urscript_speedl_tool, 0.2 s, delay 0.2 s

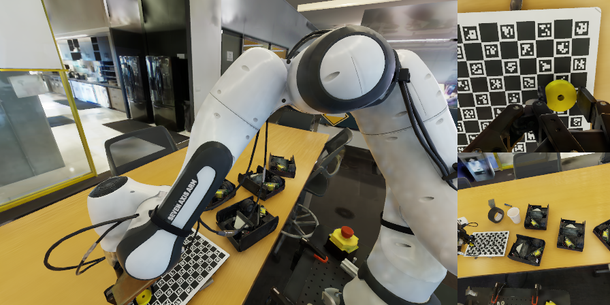R -206 560 284, 5 100 -4, -68 1 -74, 36. Camera 603, 2 42 91, 100 -4 0

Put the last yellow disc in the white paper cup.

speedl(in_tool([-0.083, -0.115, -0.083, 0.00, -0.02, 0.00]), a=5)
rq_move(254)
